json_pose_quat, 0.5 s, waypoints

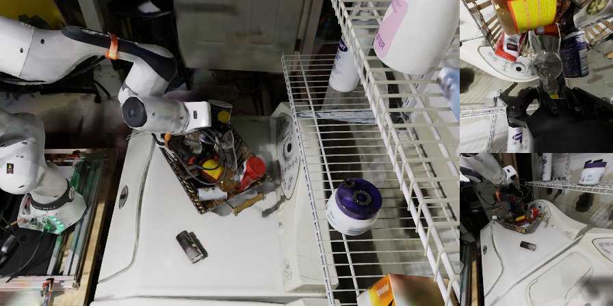R 558 111 227, 60 47 -64, -61 79 1, 32. Camera 553 -602 1022, 2 60 -80, 100 -2 0
{"arm": {"position": [0.558, 0.111, 0.227], "rotation": [0.399, -0.291, 0.858, 0.141], "gripper": 0.032}}

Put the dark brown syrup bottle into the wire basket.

{"arm": {"position": [0.561, 0.110, 0.202], "rotation": [0.400, -0.294, 0.857, 0.137], "gripper": 0.000}}
